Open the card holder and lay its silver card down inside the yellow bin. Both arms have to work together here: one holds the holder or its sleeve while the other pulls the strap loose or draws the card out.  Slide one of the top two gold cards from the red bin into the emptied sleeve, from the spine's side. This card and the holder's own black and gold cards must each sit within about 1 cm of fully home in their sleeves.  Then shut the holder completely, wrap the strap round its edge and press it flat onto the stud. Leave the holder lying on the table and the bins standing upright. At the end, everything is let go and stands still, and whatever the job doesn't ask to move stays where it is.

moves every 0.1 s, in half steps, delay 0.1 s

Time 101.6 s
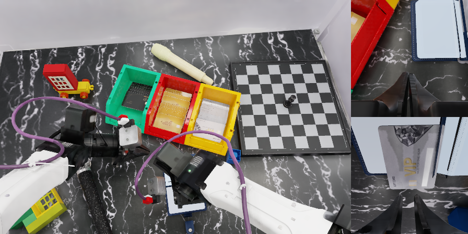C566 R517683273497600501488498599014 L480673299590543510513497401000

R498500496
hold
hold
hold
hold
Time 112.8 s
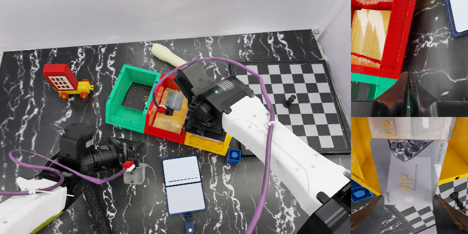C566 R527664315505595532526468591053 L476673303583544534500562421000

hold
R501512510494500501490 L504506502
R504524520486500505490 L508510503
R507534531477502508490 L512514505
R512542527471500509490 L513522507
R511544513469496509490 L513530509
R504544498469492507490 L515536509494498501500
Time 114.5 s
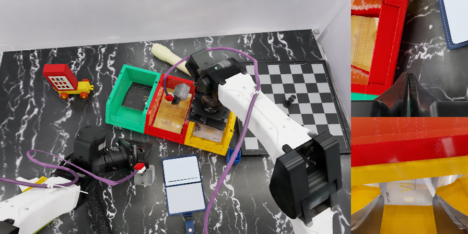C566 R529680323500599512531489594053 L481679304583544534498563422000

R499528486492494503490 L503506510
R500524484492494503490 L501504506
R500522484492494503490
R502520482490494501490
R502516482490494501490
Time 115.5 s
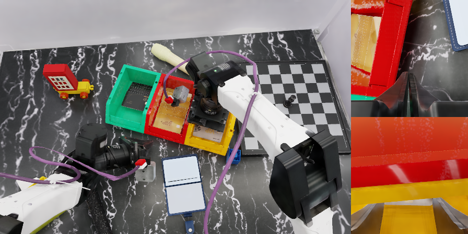C566 R529683323498599511530490595053 L482679306583544534499562421000

R503504492
R503500494
R502496498
R502496498
R502496498
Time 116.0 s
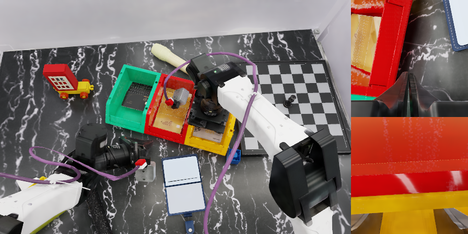C566 R529684322498600508529493596053 L482679306583544534499562421000

hold
hold
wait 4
R500496502502500500514 L502502502
R500496502502500500509 L503502506
R500496502502500500507 L505502509
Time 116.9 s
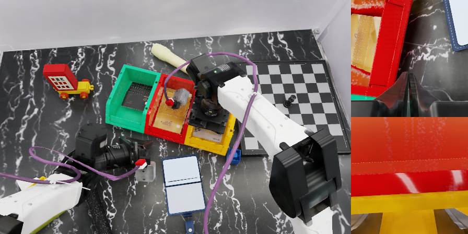C566 R529684321498600508529493596059 L482679306583544534499562421000

R498494504 L507504511
R494474503 L507508509
R491456505504500500500 L507510507
R486430505508500499500 L509510507
R477406508514500499500 L509510507
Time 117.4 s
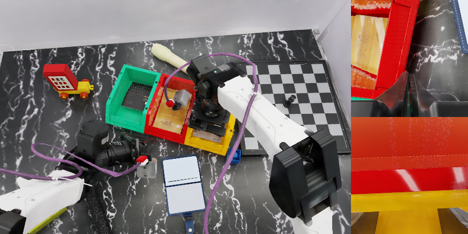C566 R530683321499600506529494596062 L483679308583544534500562422000

R472392503524500496500 L508508505
R470384497531502493500 L504508502
R469396493531500495500 L502506500
R452402501529500513500 L502506500
R443414511525500530500 L500504500
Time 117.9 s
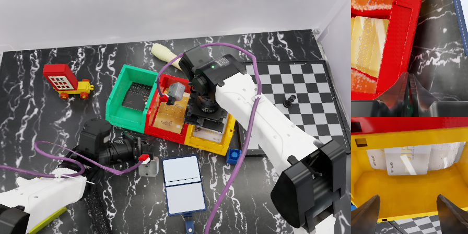C566 R526670320501599516527485595062 L483680309583544534499562422000

R436432518518500544500 L500504498
R424444521513498555500
R418456520508496563500
R416462520506496567500
R420466521504496567500
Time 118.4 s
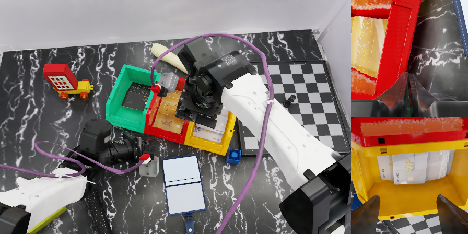C566 R517663321480596521529486595062 L484680309583544534499562422000

R418462522504494569500
R407462523506494569500
R397462525505492571500
R391474528506494561500
R393480532507494549500
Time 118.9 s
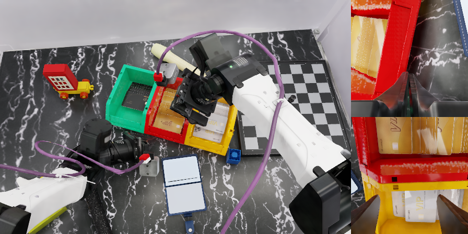C566 R506663323451585517531499595062 L484680309583544534499562421000

R413482530509496535500
R423500527506496525500
R427512525504496516500
R426516523505496513500
R430508522505496513500
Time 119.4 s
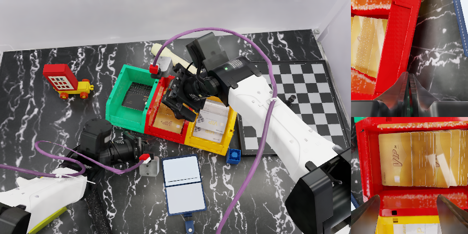C566 R498664326440578518532502595062 L484680309583544534499562421000

R436498520507498513500
R444492521507498511500
R448492521509498511500
R448496521507498511500
R450502517507498509500
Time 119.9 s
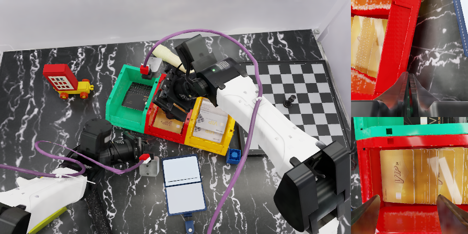C566 R492666327439577518531503595062 L484680309583544534499562421000

R450502519507498509500
R454498520507498509500
R458494518507498509500
R464490519507498509500
R466490515507498509500
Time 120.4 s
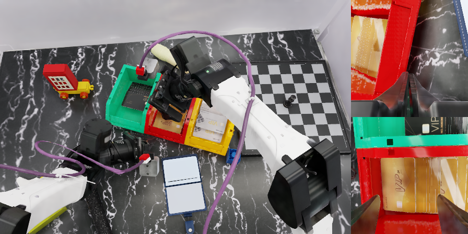C566 R490668328439577517531504595062 L484680309583544534499562421000

R468490515507498507500
R469490513507498507500
R471492511507498507500
R479494508506498505500
R489496505
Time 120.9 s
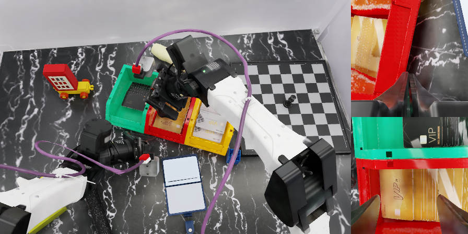C566 R487667329437575519530502595062 L484680309583544534499562421000

R498498504
hold
hold
hold
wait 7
R502516500498500500460
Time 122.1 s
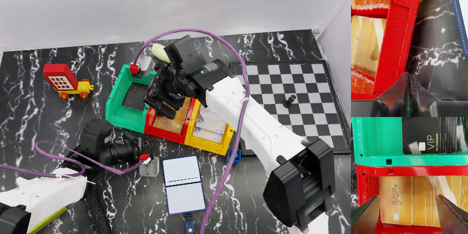C566 R485667330436574520530501595062 L483680309583544534499562421000

R502532500498500500460
R502548502498498500464
R500562500498498500491
R498550502498498500494
R498548504
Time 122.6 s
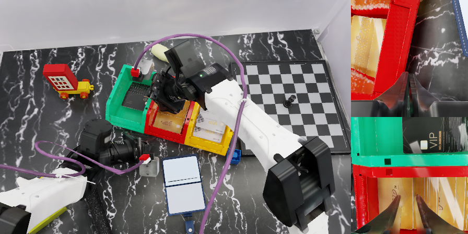C566 R486671330436575519530501595015 L483680309583544534499562421000

R495542506
R498542504
R500540500
R500532498
R500524498
